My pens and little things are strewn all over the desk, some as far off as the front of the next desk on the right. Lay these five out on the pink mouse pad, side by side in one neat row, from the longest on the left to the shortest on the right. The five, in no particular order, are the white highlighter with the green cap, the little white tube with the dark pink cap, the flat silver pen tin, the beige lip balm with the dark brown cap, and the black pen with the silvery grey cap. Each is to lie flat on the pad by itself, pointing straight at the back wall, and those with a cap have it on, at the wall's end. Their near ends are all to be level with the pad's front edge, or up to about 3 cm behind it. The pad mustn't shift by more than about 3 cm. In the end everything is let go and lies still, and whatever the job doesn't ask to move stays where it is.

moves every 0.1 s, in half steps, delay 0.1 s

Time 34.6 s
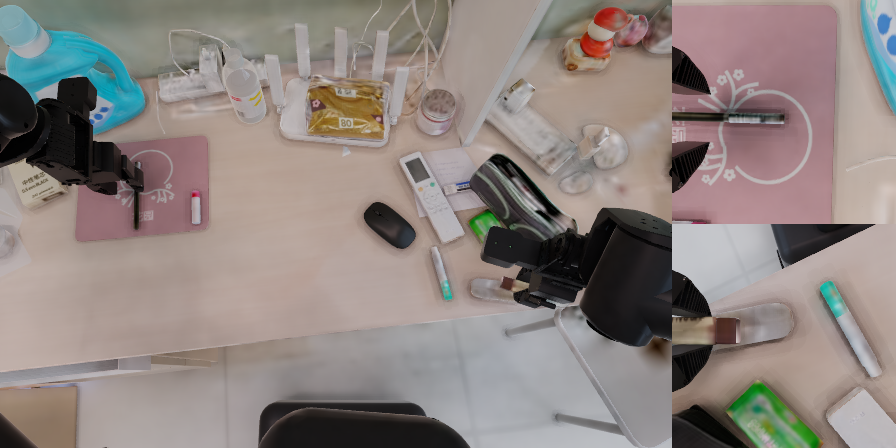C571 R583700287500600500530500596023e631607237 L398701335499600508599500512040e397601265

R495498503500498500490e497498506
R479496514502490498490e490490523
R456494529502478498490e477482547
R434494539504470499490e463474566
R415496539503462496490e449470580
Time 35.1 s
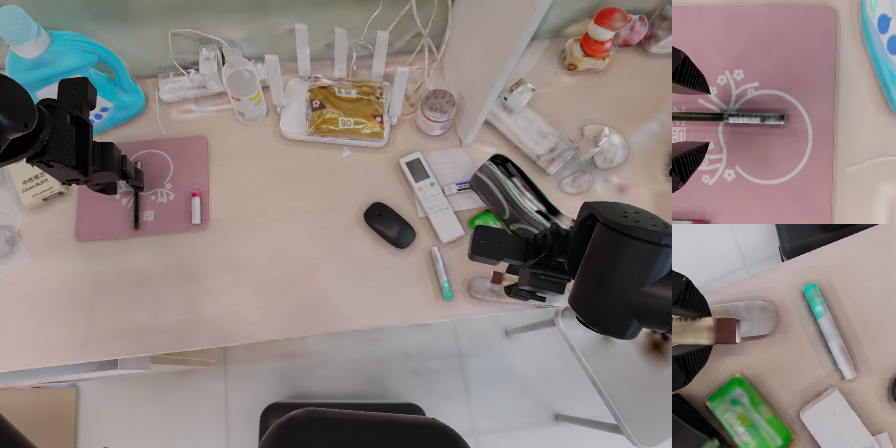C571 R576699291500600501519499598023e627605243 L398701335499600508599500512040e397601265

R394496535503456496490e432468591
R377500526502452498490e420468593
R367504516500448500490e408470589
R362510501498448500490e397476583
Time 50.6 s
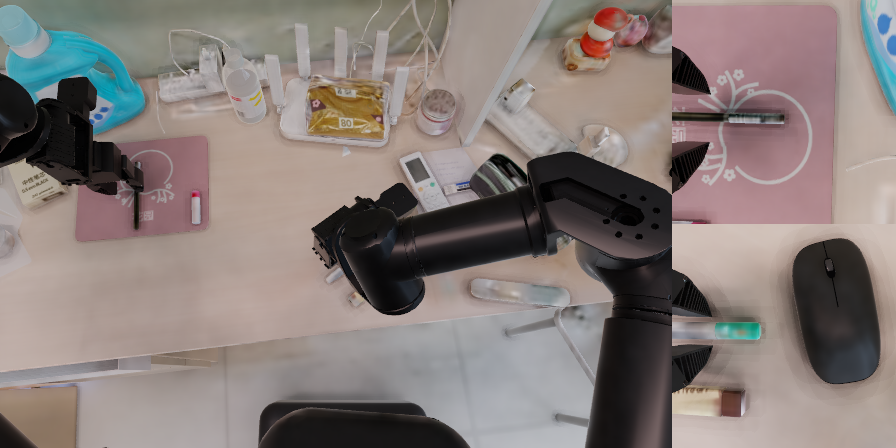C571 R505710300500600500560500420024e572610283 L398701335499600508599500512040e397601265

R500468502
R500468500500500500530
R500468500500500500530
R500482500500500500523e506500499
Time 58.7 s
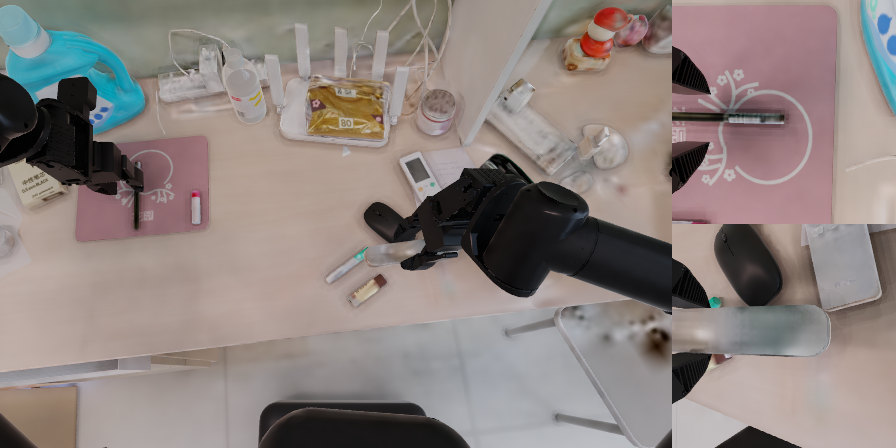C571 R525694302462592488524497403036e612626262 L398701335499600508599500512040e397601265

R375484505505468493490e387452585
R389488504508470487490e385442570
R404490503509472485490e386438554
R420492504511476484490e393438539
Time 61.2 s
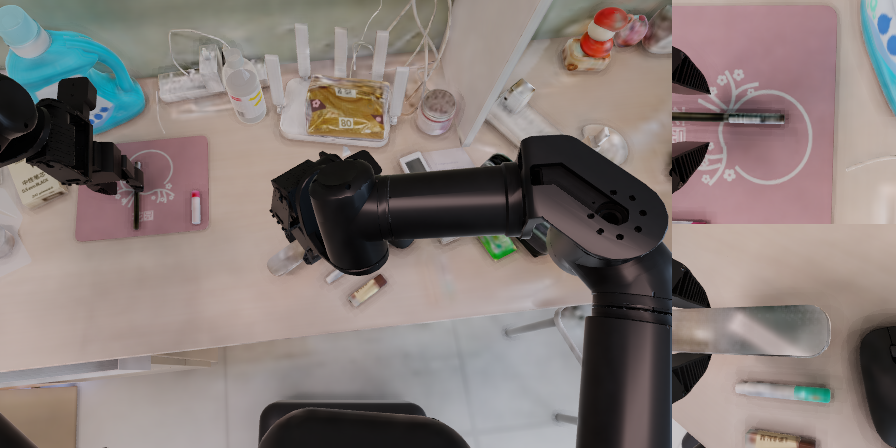C571 R484696304487599490561500420036e564608284 L398701335499600508599500512040e397601265

R501522496
R502524498
R500528500
R500526498
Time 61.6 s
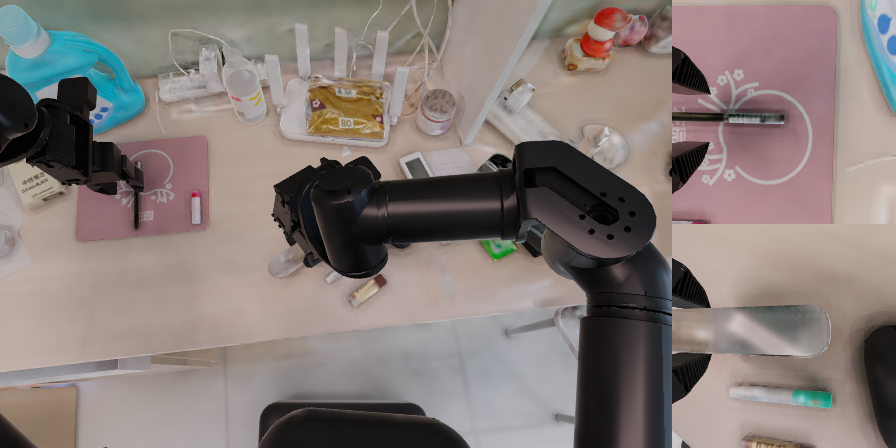C571 R484701304486599490560500420036e564611284 L398701335499600508599500512040e397601265

R500524498
R500528498e504532499
R501526496e504532499
R499524494
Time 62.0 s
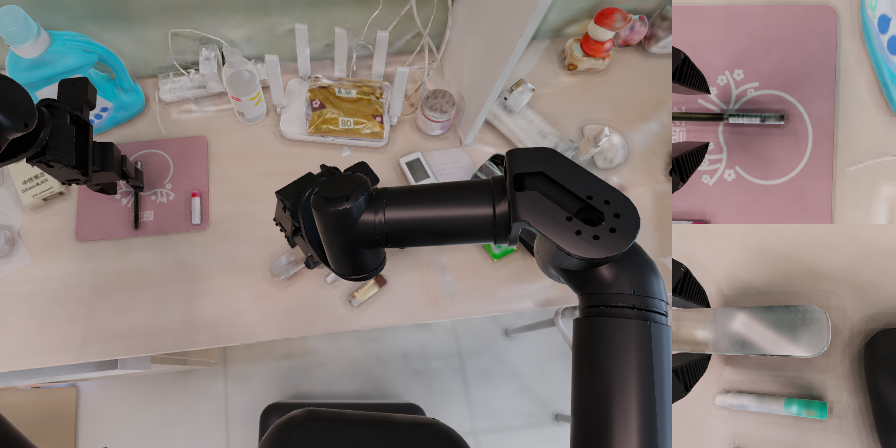C571 R484706304487599490561500420036e564615284 L398701335499600508599500512040e397601265

R500524500
R500518498
R501514496
R500512500
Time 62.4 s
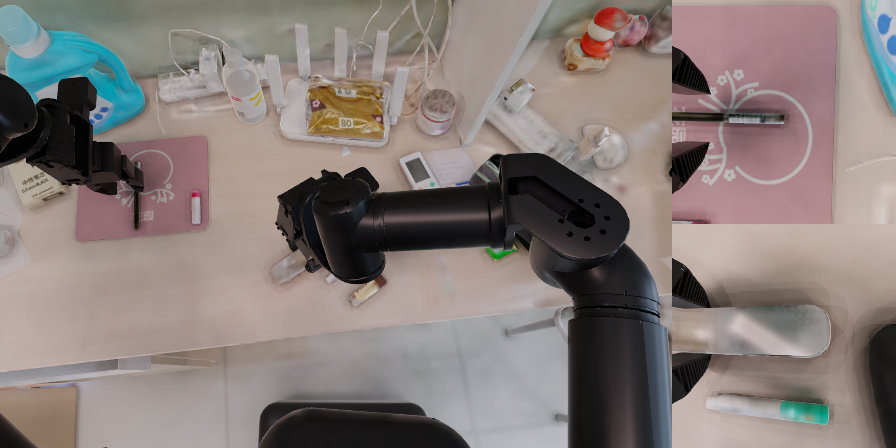C571 R484709304487599490560500420036e564619284 L398701335499600508599500512040e397601265

R500512498e504522499
R500510498e507522497
R499504496498500502514
R500502498498500502511
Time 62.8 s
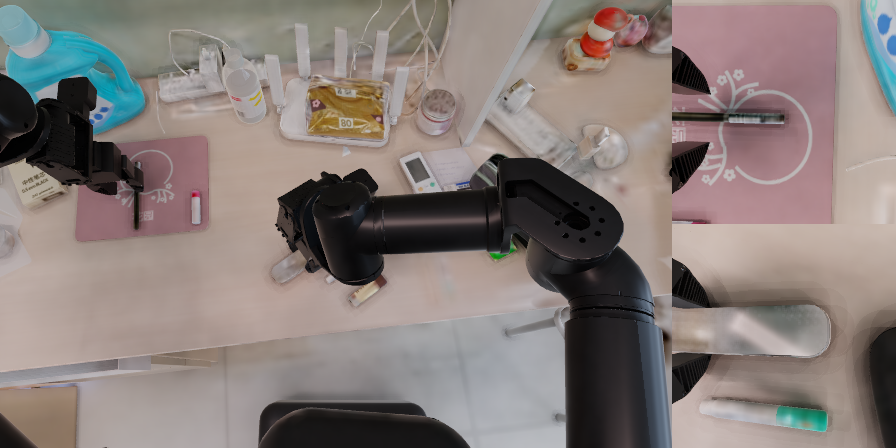C571 R484711304487599490560500420037e564621284 L398701335499600508599500512040e397601265

R500502498498500500509
hold
hold
hold
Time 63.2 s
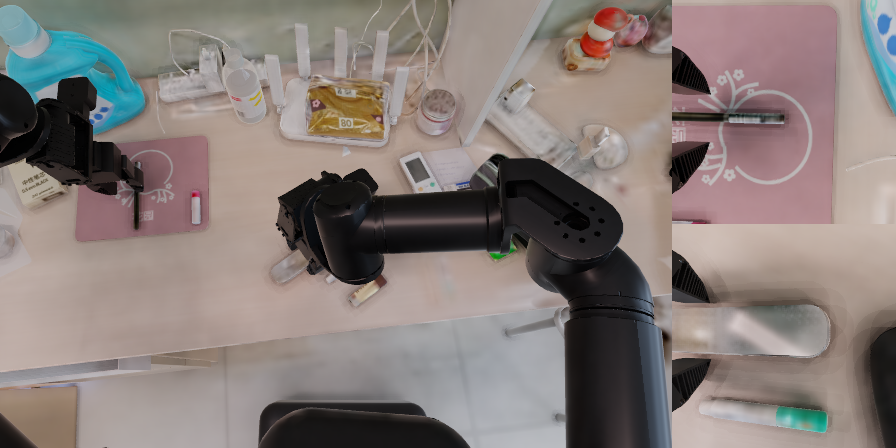C571 R484711304487599489561500420046e564621284 L398701335499600508599500512040e397601265

hold
R500488498
R500476500
R500470502
R500470502
R500470500502500500507
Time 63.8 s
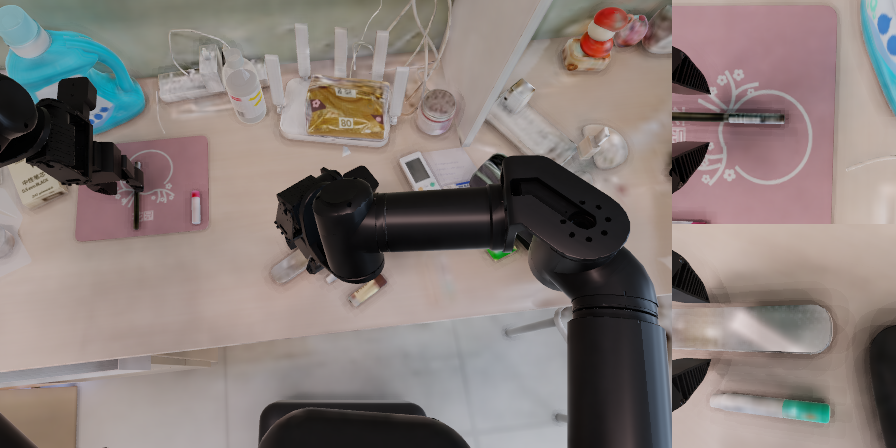C571 R484708303487598489560499420046e565620284 L398701335499600508599500512040e397601265

R500470502502500500507
R500470502500500500506e508496499
R502470502e508496499
R498482500
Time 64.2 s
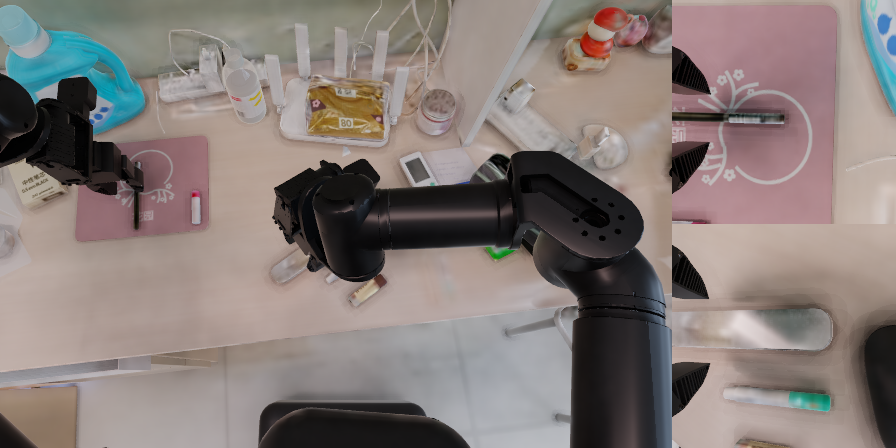C571 R484702304487599490561500420053e565618284 L398701335499600508599500512040e397601265

R500494500
hold
hold
R509498504500502500500e508498499
R533496510502506498500e527496499
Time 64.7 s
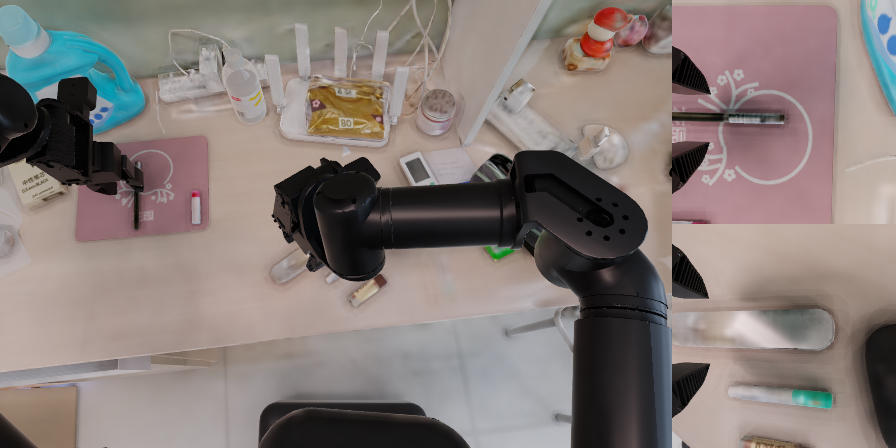C571 R484701304487599489560500420053e567617284 L398701335499600508599500512040e397601265

R568494517503512494500e550490495
R600490522503516492500e571486489
R626488521504520491500e591484480
R648486513504524489500e605482471
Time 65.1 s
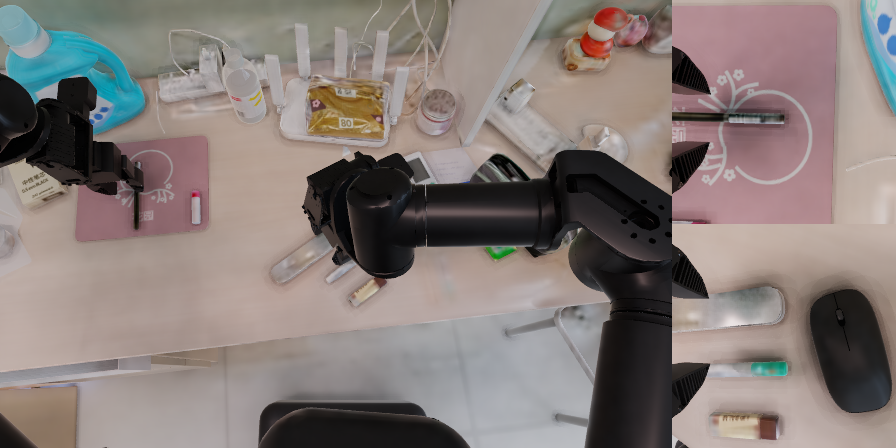C571 R500699307489599492552499415053e578615282 L398701335499600508599500512040e397601265

R659482499504526489500e614480456
R665478486504528491500e620480443
R664476469502530490500e619482428
R657476456502530490500e611486417
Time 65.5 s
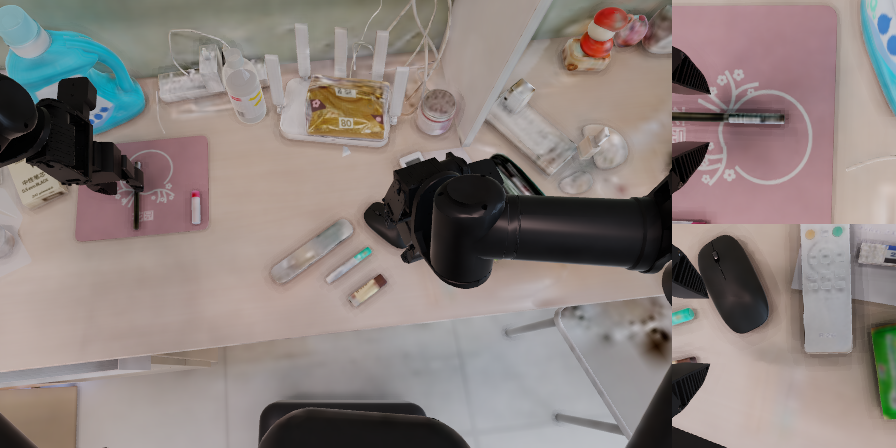C571 R533695307496600496534498406053e601612272 L398701335499600508599500512040e397601265

R643476443503530492500e603490407
R628478432503530496500e594494399
R609480427502528498500e580498397
R591484427502524498500e562502404
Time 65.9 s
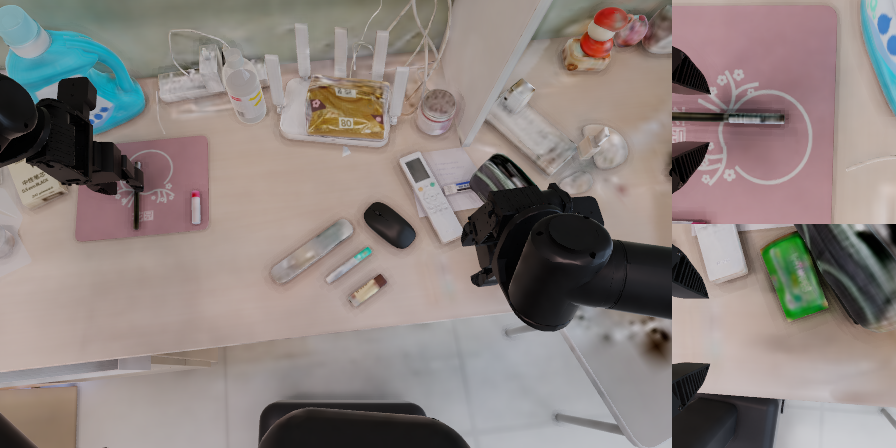C571 R561690295500600499512499401053e621610254 L398701335499600508599500512040e397601265

R570486431500522498500e548504413
R552490440500518500500e534506427
R533492455502512500500e525506444
R520496471502508500500e512504466
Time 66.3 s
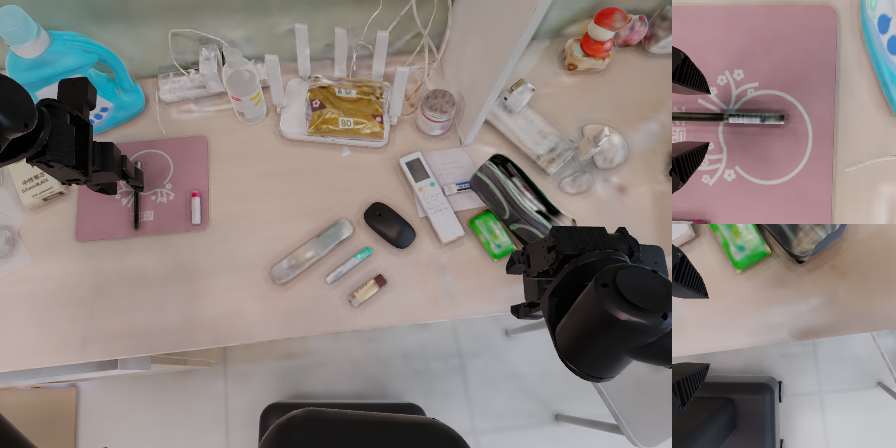C571 R575688283500600500497500400053e631611238 L398701335499600508599500512040e397601265

R506498489e505502487
hold
hold
hold
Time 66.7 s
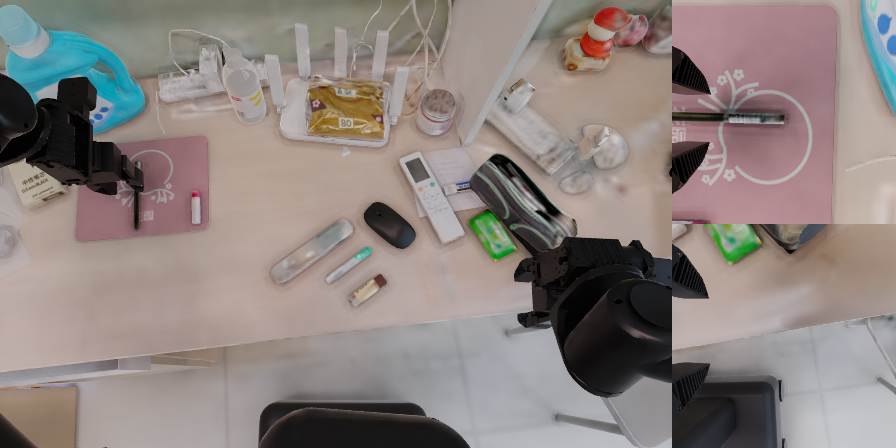C571 R577687281500600500495500400053e632611234 L398701335499600508599500512040e398601265

hold
L530500503500508500500e506498503
L610504510500526502500e529496522
L717510505495548503500e563494546
L810516474492568501500e594496564
L705512471496546499500e564498540
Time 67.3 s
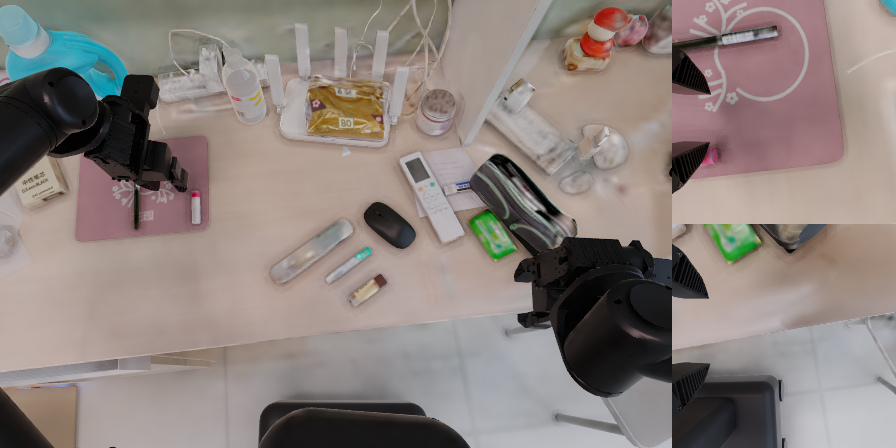C571 R577687281500600500495500400053e632612234 L427702336498600507599503489040e405601270

L719512428494552501500e572502538
L769512373493570505500e603508545
L724506387492556497500e583506536
L675502367494552499500e575508524
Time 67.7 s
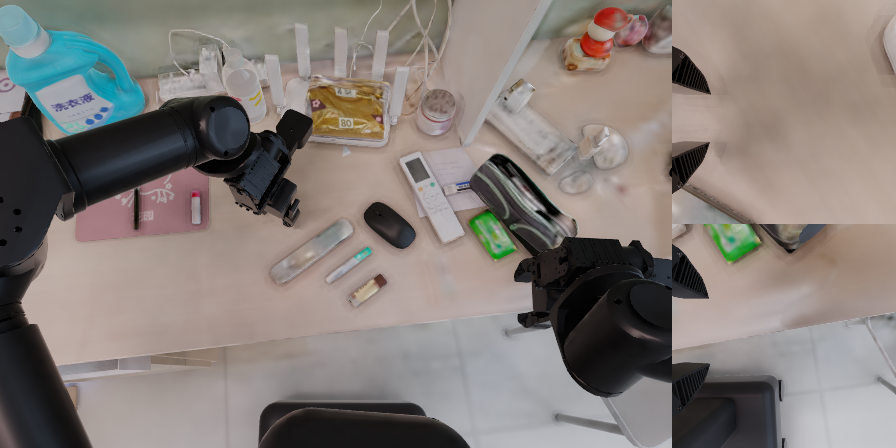C571 R577687281500600500495500400053e632612234 L476704319499600503587502450040e423601279

L676496337496560501500e591512523
L687492303491564496500e600514520
L596492375496538497500e557512509
L536496446498516500500e522506504
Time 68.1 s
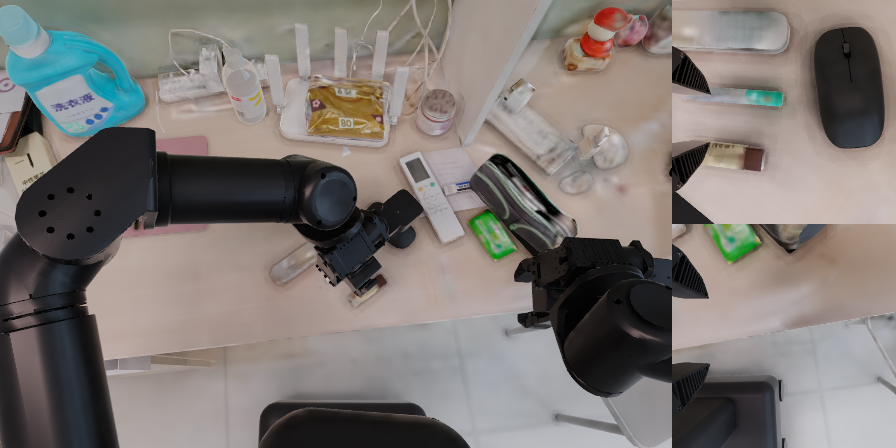C571 R577687281500600500495500400053e632612234 L507703290500600500563500422040e438603283

L508500487
hold
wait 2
L509506504
L517514507
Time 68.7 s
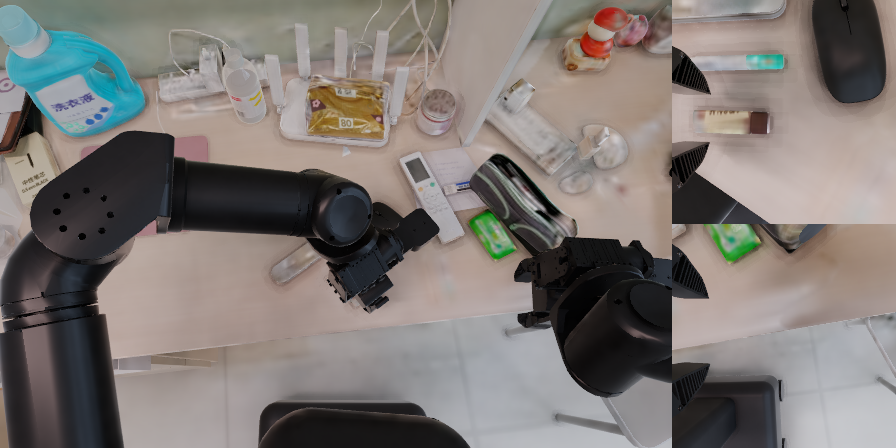C571 R577687281500600500495500400053e632612234 L510703286500600500560500420040e441604284

L515512507
L515514507e506532503
L519516508e508540503
L516514501
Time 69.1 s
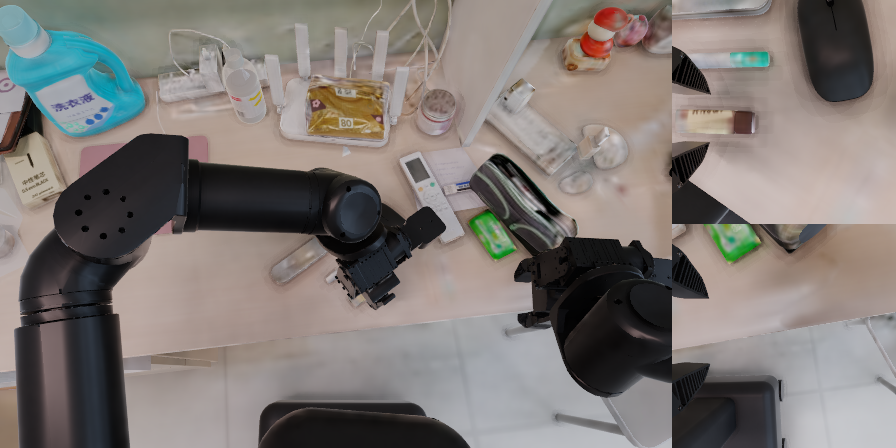C571 R577687281500600500495500400053e632612234 L513706288499600500560501420040e444607284

L508516501
L502522502
L500520498e494532501
L498516498e490532500
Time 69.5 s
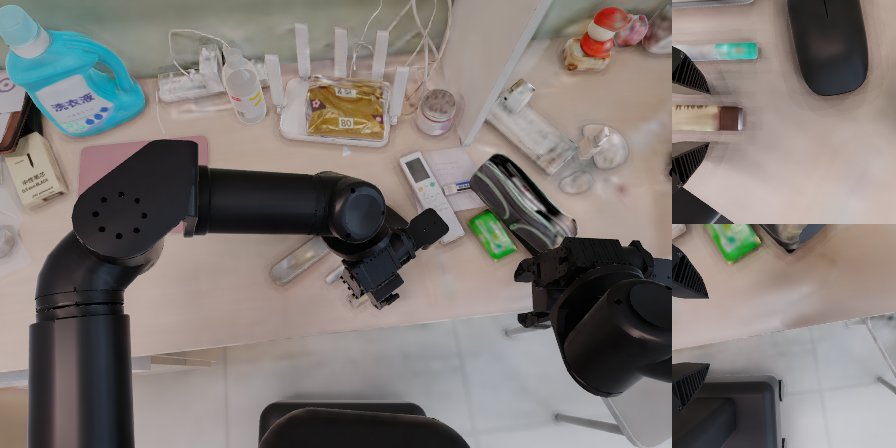C571 R577687281500600500495500400053e632612234 L515709288500600500559500420040e445612284

L500512498
L500510500
L500506502
L500504502500500498473
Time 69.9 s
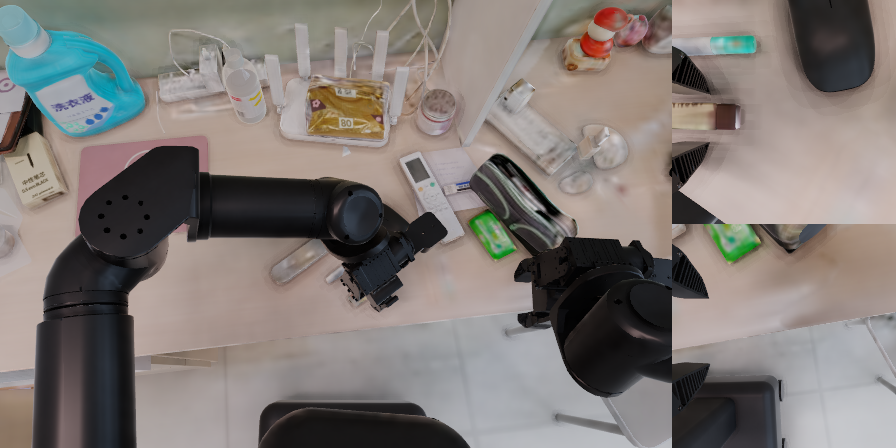C571 R577687281500600500495500400053e632612234 L515711287500600500559500420040e444616284

L500502502500500498473e494514499
L500500500500500500479e494512499
L500500498500500500491
L500500500500498500491
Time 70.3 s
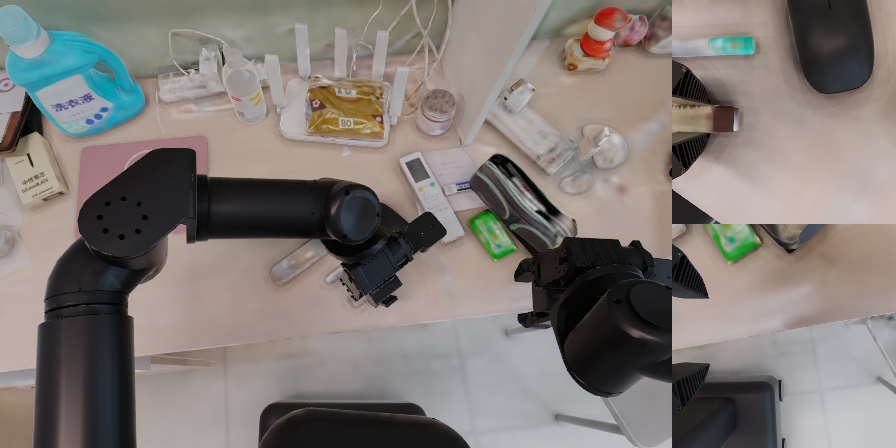C571 R577687281500600500495500400053e632612234 L515712288500600500559500420023e444618284

L500500500500500500491
L498490500
L498478500
L500468502
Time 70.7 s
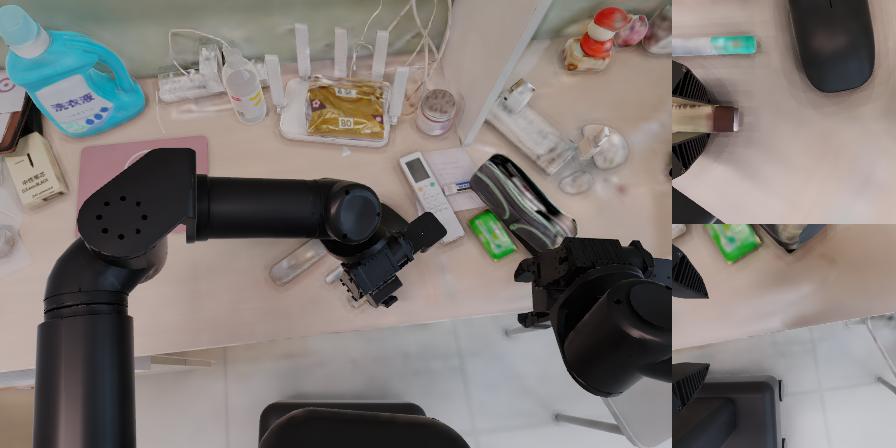C571 R577687281500600500495500400053e632612234 L515711287500600500560500420023e444617284

L501468504
L501468504e492498501
L500468502e492500501
L502482498
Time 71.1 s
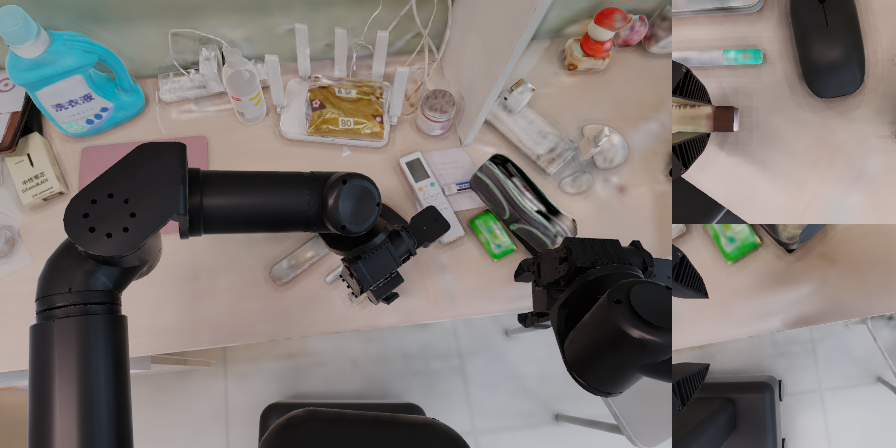C571 R577687281500600500495500400053e632612234 L514704288500600500559500420023e443615284

L502494498
hold
hold
L484500519500492500490e488498500
L437502566500474502490e456494496
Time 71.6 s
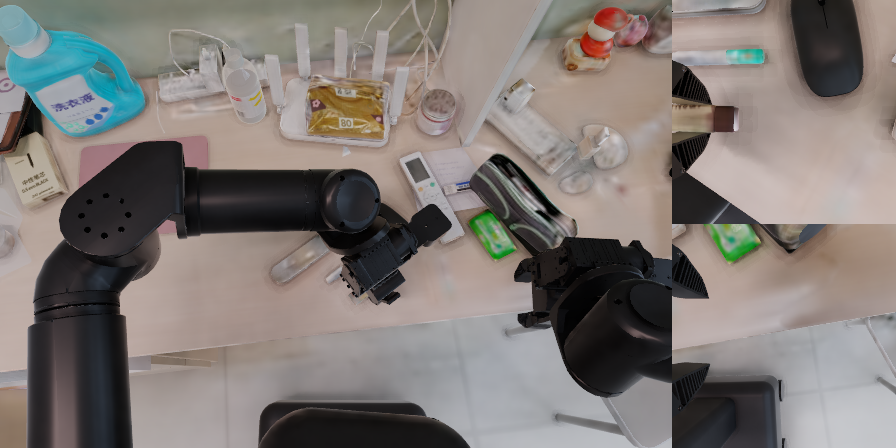C571 R577687281500600500495500400053e632612234 L514703288500600500560500420023e440615284

L370506622501450506490e417488489
L302506659501430506490e385484475
L251502660501420504490e367482459
L215496637502414502490e362484444
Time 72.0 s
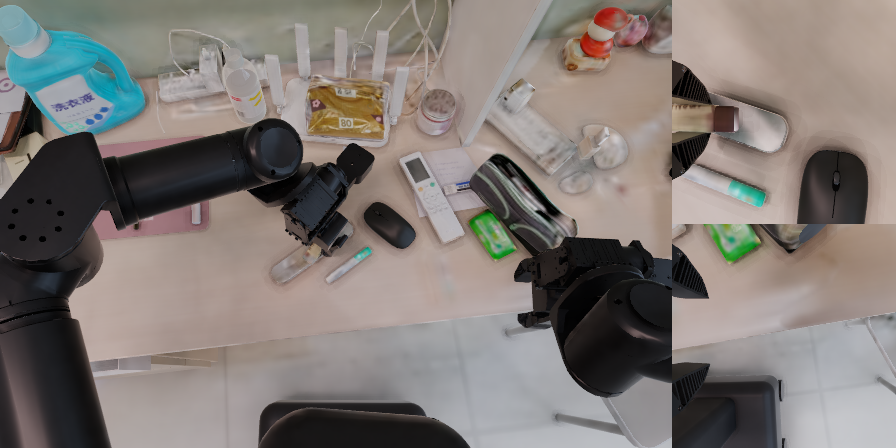C571 R577687281500600500495500400053e632612234 L485704312498600499585501447023e424612280

L208492595502414500490e370488431
L230492554502422498490e389494429
L285494519503440496490e416498438
L367496502503464496490e451500458
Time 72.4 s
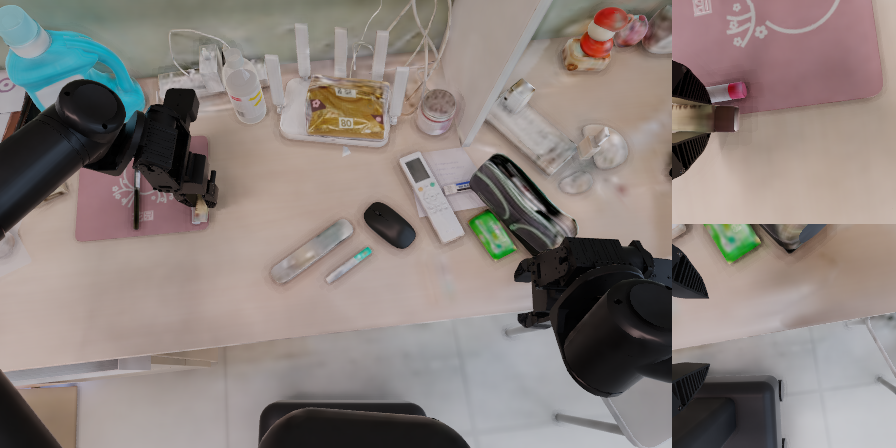C571 R577687281500600500495500400053e632612234 L430703329499600500600501501023e400610268

L445498498500486498490e483500485
L490500500
hold
hold
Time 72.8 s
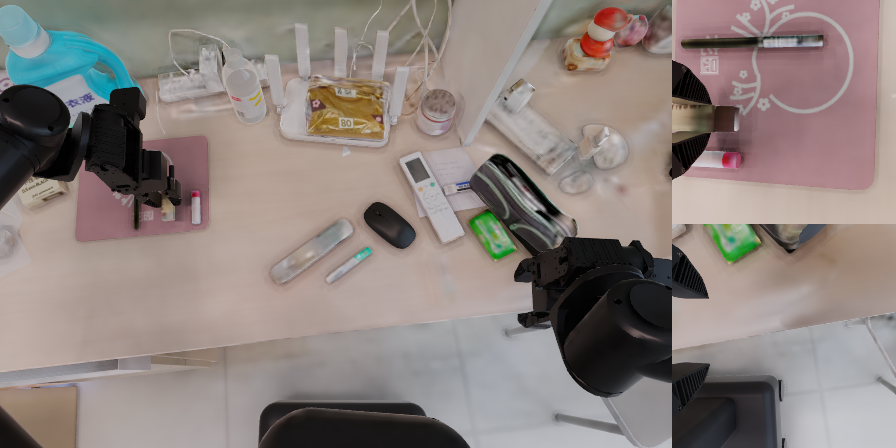C571 R577687281500600500495500400053e632612234 L419702329500600500599500512023e395610264

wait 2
L500512500
L500524500
L498526498
L500524500
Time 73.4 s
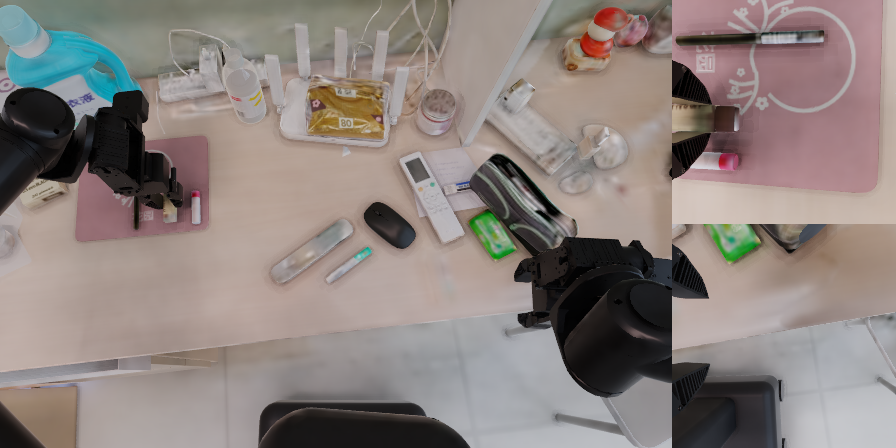C571 R577687281500600500495500400053e632612234 L418705329501600500599499512023e395611264

L500524502
L500518502
L500514502
L502512502
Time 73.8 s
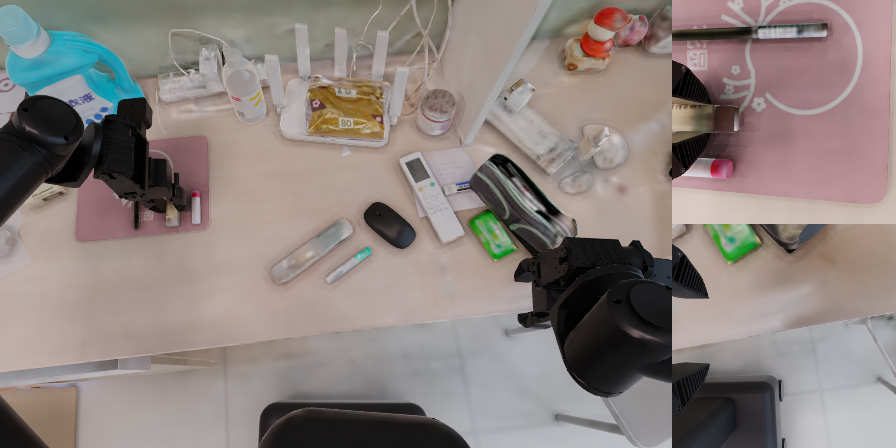C571 R577687281500600500495500400053e632612234 L418709329500600500599500512023e396613265

L502510502
L502506502
L502502502502500500514
L500500502502500500511
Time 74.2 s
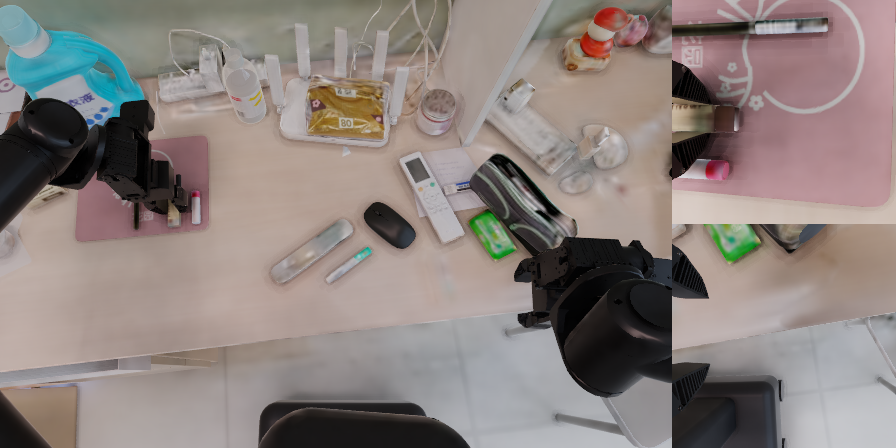C571 R577687281500600500495500400053e632612234 L419711329500600500599500512023e396614265

L500500500500500500509
hold
hold
hold
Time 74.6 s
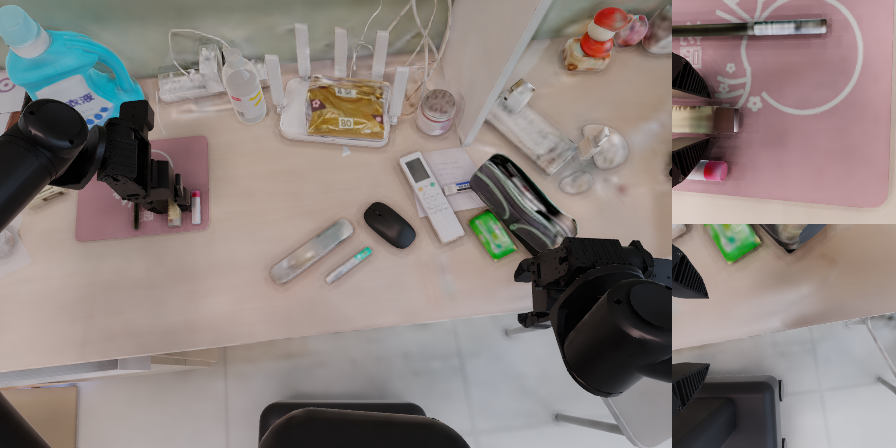C571 R577687281500600500495500400053e632612234 L418711329500600500599500512032e396614265

hold
L500488500
L500476500
L500470502
L498470502
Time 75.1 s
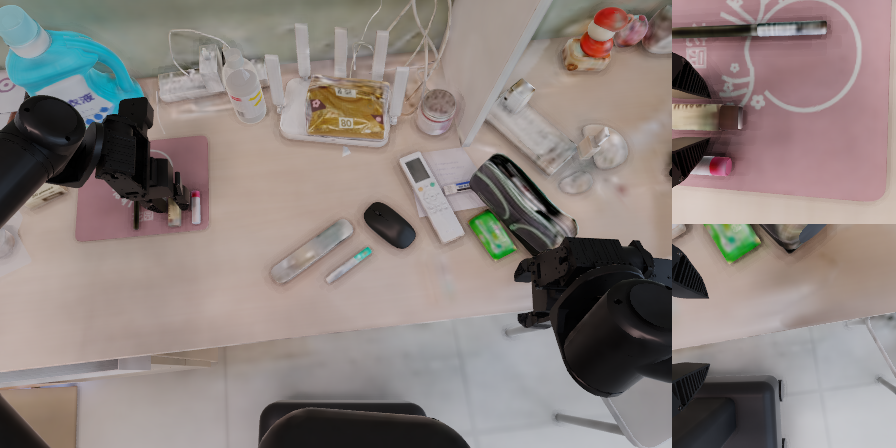C571 R577687281500600500495500400053e632612234 L419708329500600500599500512032e396613265

L498470500
L498470500
L498484500
L498496500
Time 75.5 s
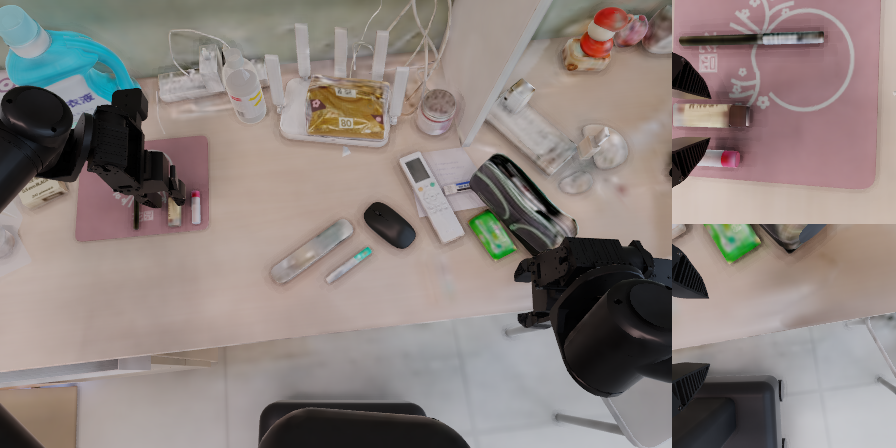C571 R577687281500600500495500400053e632612234 L419703329501600500599499512032e395610264

hold
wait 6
L524500500500508502500e509500508
L591502494497530504500e533502529
L681506478495558503500e568506553
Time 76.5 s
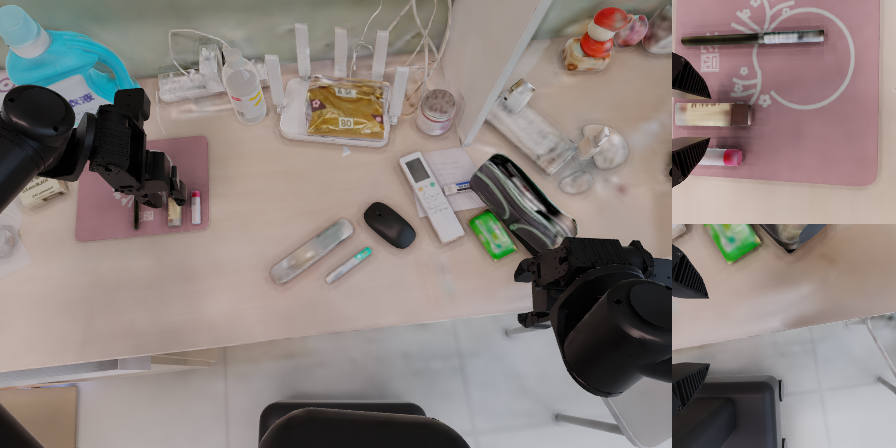C571 R577687281500600500495500400053e632612234 L422703329499600500600501507032e397610266

L748510448496580501500e596512566
L776510413496592499500e614520568
L772504381496596497500e623528559
L740498369499588494500e618530546
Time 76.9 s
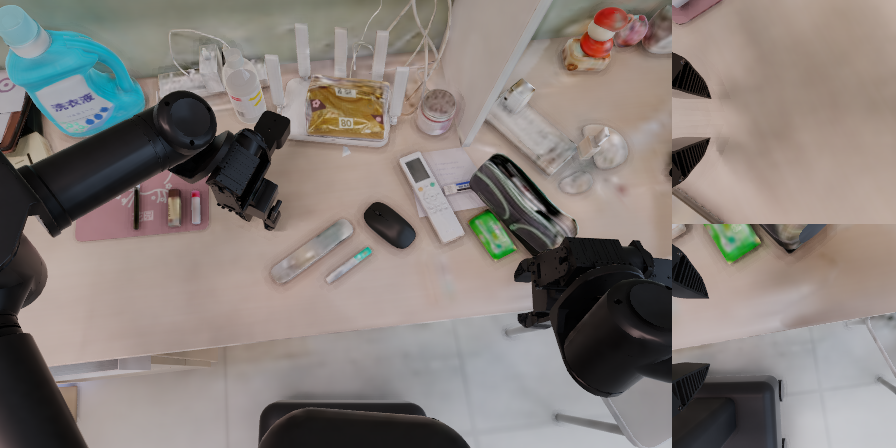C571 R577687281500600500495500400053e632612234 L470704317496600499588503453032e415613277

L685494378501570492500e597526528
L611492417501542494500e560516515
L545496464501518496500e524508504
L511498494
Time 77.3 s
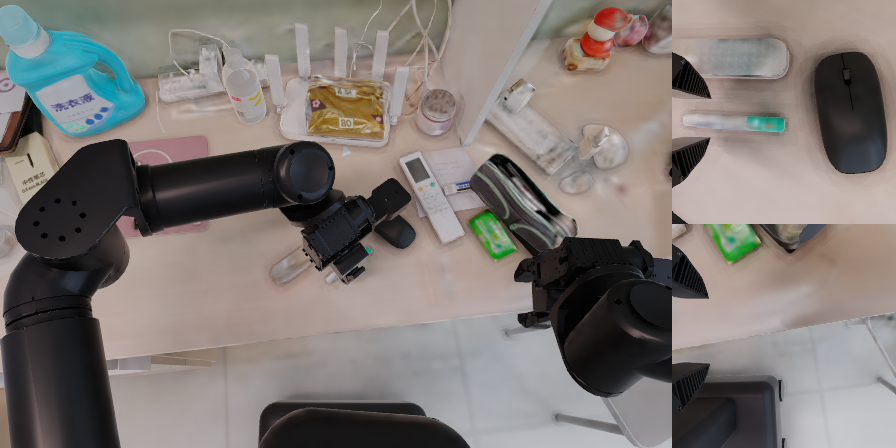C571 R577687281500600500495500400053e632612234 L501703297499600500562500421032e432617283

hold
hold
hold
L509508504
L513516508
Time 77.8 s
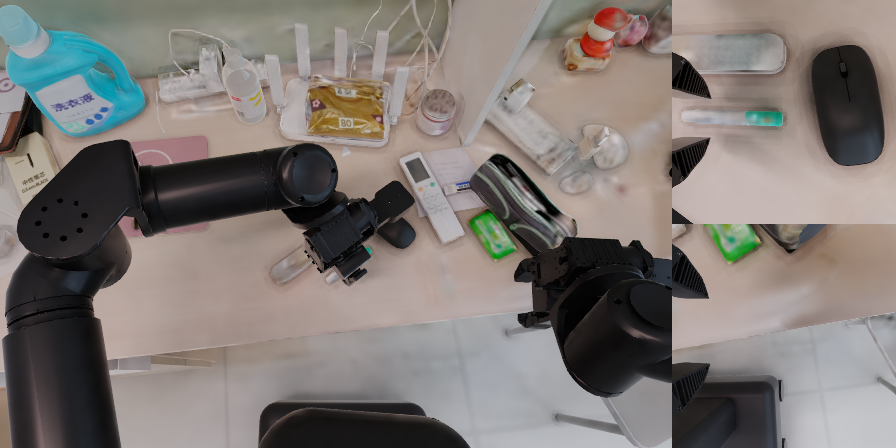C571 R577687281500600500495500400053e632612234 L502703297500600501561501421032e433617283

L516520511
L516520513
L511522508
L504524503
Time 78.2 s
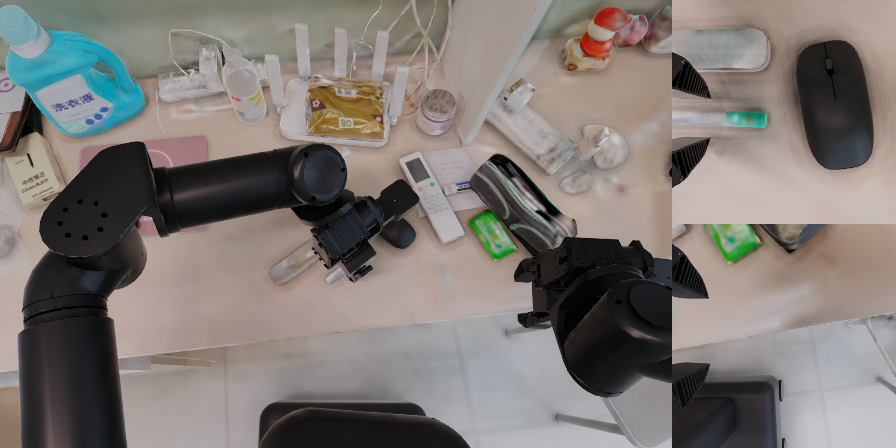C571 R577687281500600500495500400053e632612234 L504707299500600501561501421032e436620284

L502518498
L502514498
L502512500
L502510500
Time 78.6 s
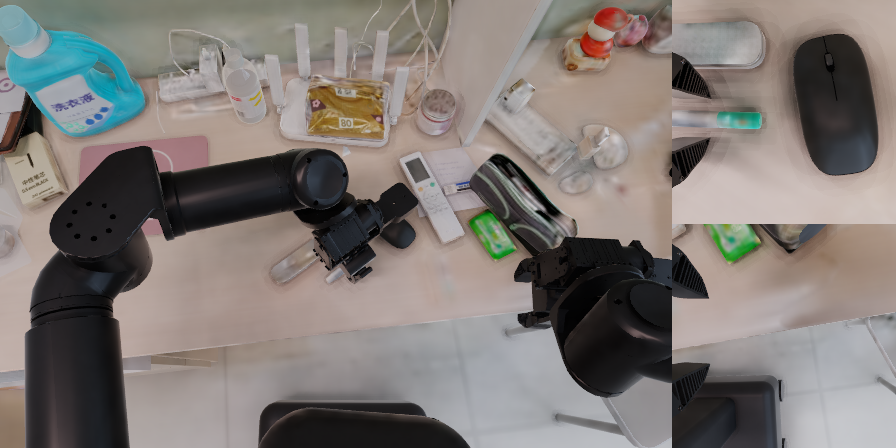C571 R577687281500600500495500400053e632612234 L504711299500600500561500421033e437622283

L504506501
L504502499498500500475
L502500498500500500475
L502500500500500500481
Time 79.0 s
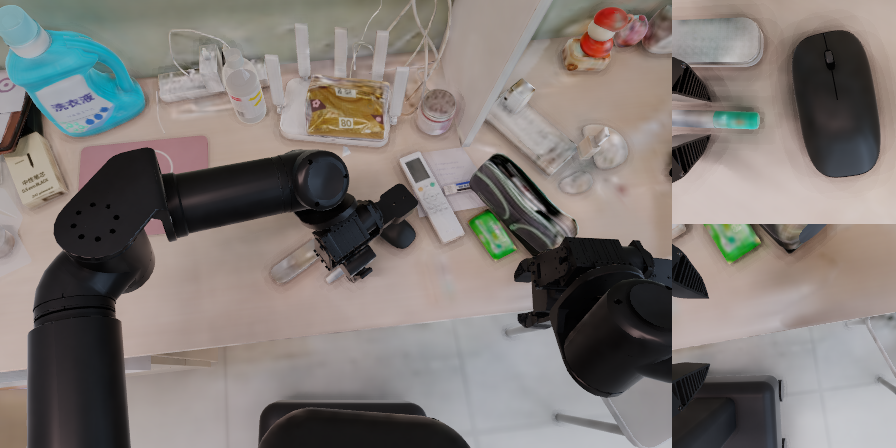C571 R577687281500600500495500400054e632612234 L505712299500600500561500421021e437623283

L502500500500500500494
L500500500500498500494
L500500500500500500494
L500488500
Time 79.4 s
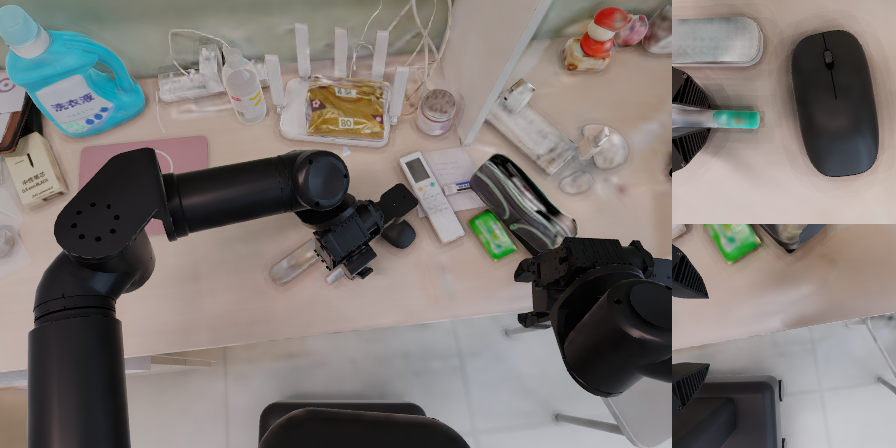C571 R577687281500600500495500400054e632612234 L505712299500600500561500421014e437623283

L500478500
L500470502
L498470502
L497470504
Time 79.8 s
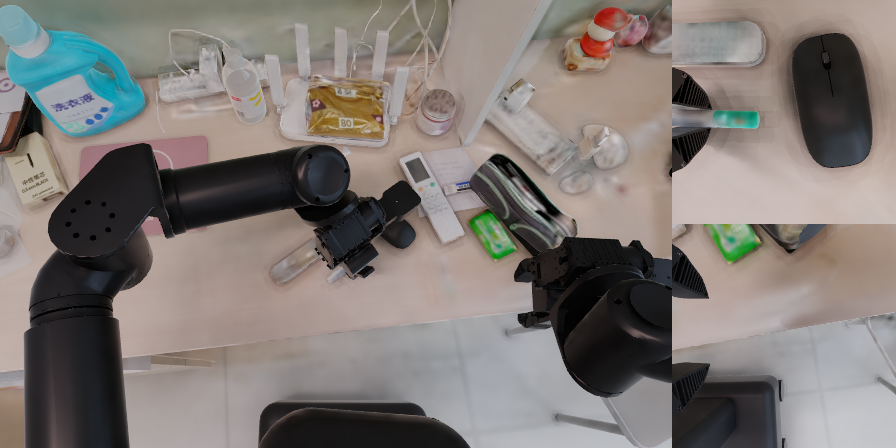C571 R577687281500600500495500400054e632612234 L505707299500600500561500421014e437620284

L497470504
L498482502
L496496501
L496502499
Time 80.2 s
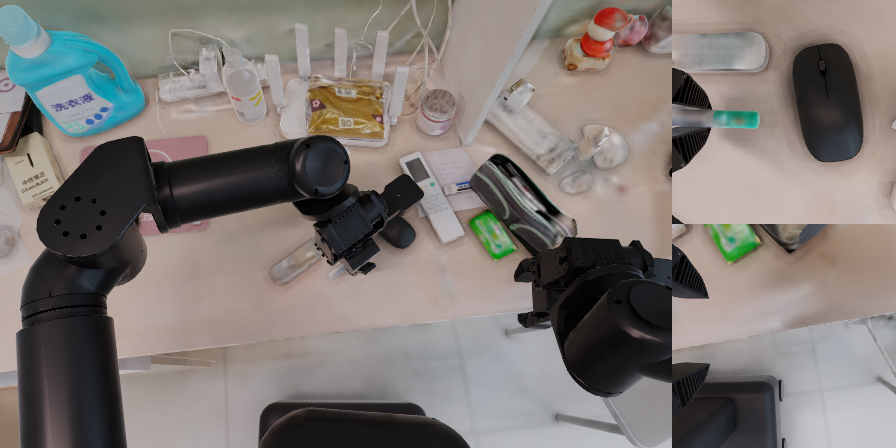C571 R577687281500600500495500400054e632612234 L505703299500600500561500421014e437617284

hold
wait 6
L476502518500492502490e486496497
L413510561497470506490e455486492
L327514613497442508490e416472482
